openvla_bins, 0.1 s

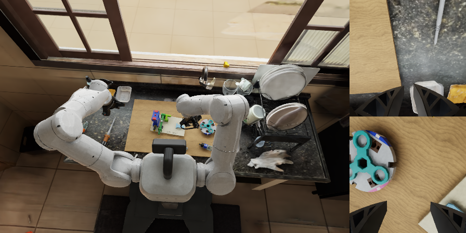R 112 34 1219, 22 38 90, -87 49 1, 47. L -341 -56 1156, 5 20 98, -99 -14 8, 20. Camera 1209, 1 -47 -88

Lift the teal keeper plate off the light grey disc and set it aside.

128 128 128 127 126 125 135 125 131 129 128 129 130 74
